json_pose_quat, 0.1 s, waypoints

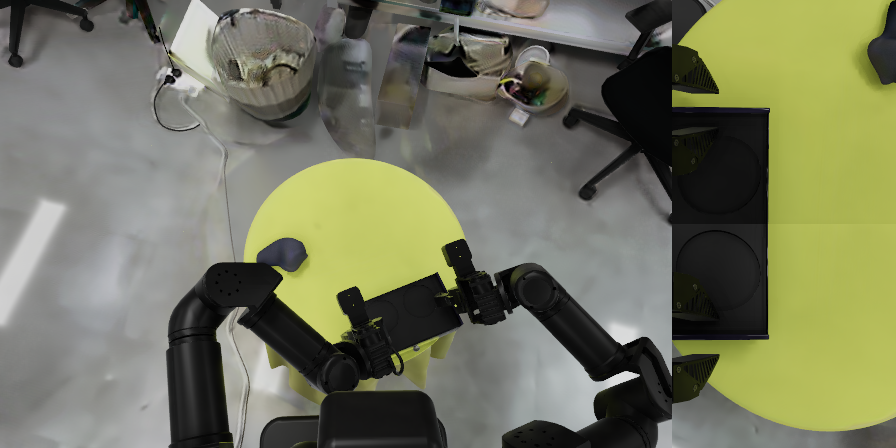R 392 -236 88, 26 10 -96, 35 -94 0, 33. L 307 -12 90, 26 9 -96, 35 -94 0, 33. Camera 71 42 1279, 40 0 -92, -2 -100 -1
{"right": {"position": [0.392, -0.236, 0.088], "rotation": [0.025, -0.974, -0.175, -0.140], "gripper": 0.033}, "left": {"position": [0.307, -0.012, 0.090], "rotation": [0.024, -0.974, -0.175, -0.138], "gripper": 0.033}}

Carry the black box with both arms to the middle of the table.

{"right": {"position": [0.392, -0.236, 0.084], "rotation": [0.027, -0.973, -0.177, -0.145], "gripper": 0.032}, "left": {"position": [0.305, -0.012, 0.086], "rotation": [0.024, -0.975, -0.174, -0.135], "gripper": 0.032}}
